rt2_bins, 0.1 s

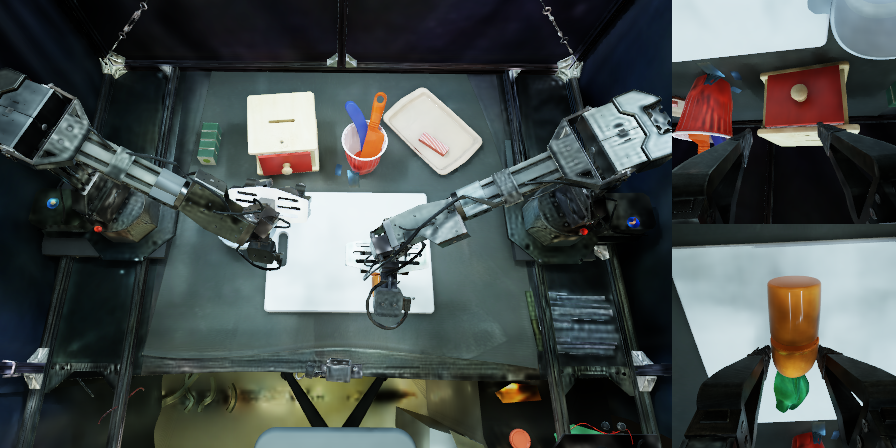R -121 -81 74, -3 1 -100, 3 100 1, 37. L 30 114 134, 63 -17 -76, 17 98 -8, 57. Camera -316 14 894, 33 0 -94, 1 -100 1

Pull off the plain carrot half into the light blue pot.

0 142 132 130 127 139 104 255 112 121 132 122 116 109 14
